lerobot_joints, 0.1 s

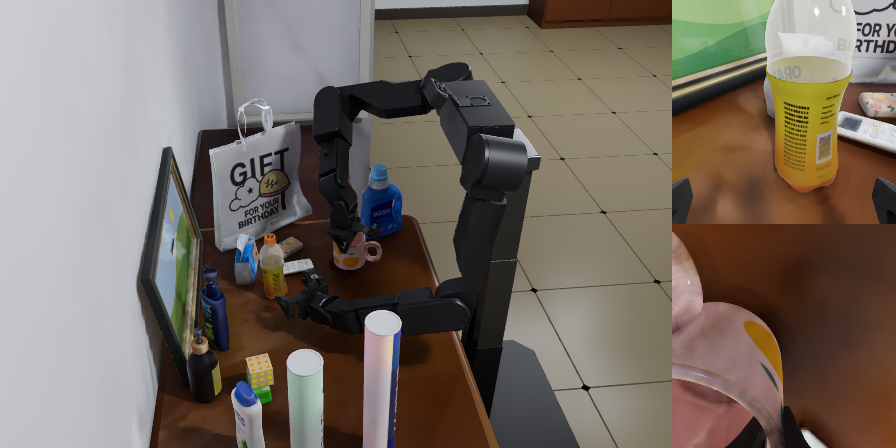R joints -70 27 114 -99 -17 55 36, 303 -123 100, -1 -2 -100, 50 87 -2, 8. L joints 13 -10 -20 64 4 -34 13, 465 38 88, 65 -75 -12, -76 -66 1, 97. Camera 487 1509 1312, -8 -82 -56, -100 10 0
{"right_j1.pos": -70.0, "right_j2.pos": 27.3, "right_j3.pos": 114.3, "right_j4.pos": -98.9, "right_j5.pos": -16.6, "right_j6.pos": 55.0, "right_j7.pos": 36.5, "right_grip.pos": 8, "left_j1.pos": 12.8, "left_j2.pos": -10.4, "left_j3.pos": -20.5, "left_j4.pos": 64.4, "left_j5.pos": 3.6, "left_j6.pos": -34.0, "left_j7.pos": 12.8, "left_grip.pos": 97}

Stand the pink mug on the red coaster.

{"right_j1.pos": -70.6, "right_j2.pos": 26.9, "right_j3.pos": 114.2, "right_j4.pos": -100.0, "right_j5.pos": -10.8, "right_j6.pos": 57.4, "right_j7.pos": 31.8, "right_grip.pos": 0, "left_j1.pos": 13.8, "left_j2.pos": -10.8, "left_j3.pos": -21.7, "left_j4.pos": 63.2, "left_j5.pos": 2.6, "left_j6.pos": -34.9, "left_j7.pos": 13.3, "left_grip.pos": 98}
